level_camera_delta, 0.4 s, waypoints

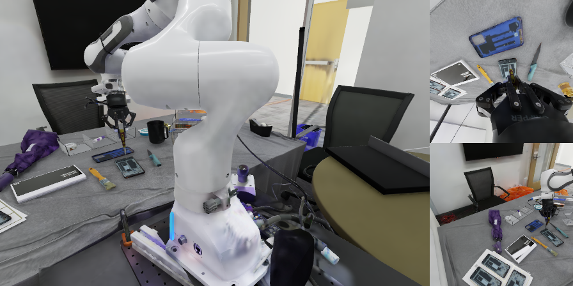R -379 321 853, 16 92 -35, 92 0 40, 18. Camera 433, 0 38 92, 100 0 0

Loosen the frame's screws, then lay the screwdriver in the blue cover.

R498494499501502501482
